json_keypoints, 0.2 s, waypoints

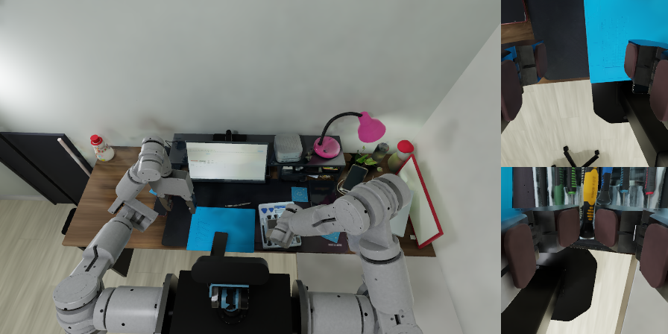R 372 -165 68, 17 3 -99, 9 -100 -1, 18. L 440 271 207, 0 0 -100, -13 -99 0, 96. Camera -104 -39 1334, 57 1 -82, 3 -100 1
{"right": {"points": [351.5, -168.1, 185.9, 370.1, -145.8, 67.9, 373.4, -183.7, 67.4]}, "left": {"points": [439.9, 271.0, 326.8, 431.9, 213.7, 206.7, 447.2, 328.8, 206.9]}}

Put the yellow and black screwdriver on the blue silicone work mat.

{"right": {"points": [351.7, -154.6, 189.8, 370.6, -132.7, 71.8, 373.8, -170.1, 71.4]}, "left": {"points": [440.0, 271.1, 326.7, 432.0, 214.2, 206.6, 447.0, 328.7, 206.9]}}
